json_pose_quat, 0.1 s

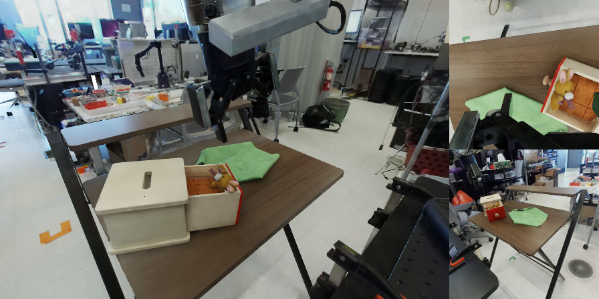R 543 164 223, -3 -29 -96, 7 96 -29, 89. Camera 290 406 366, 69 -55 -47, -61 -79 2
{"arm": {"position": [0.543, 0.164, 0.223], "rotation": [0.012, -0.035, -0.989, 0.145], "gripper": 0.089}}

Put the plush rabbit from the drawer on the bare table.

{"arm": {"position": [0.572, 0.173, 0.196], "rotation": [0.008, -0.032, -0.982, 0.185]}}
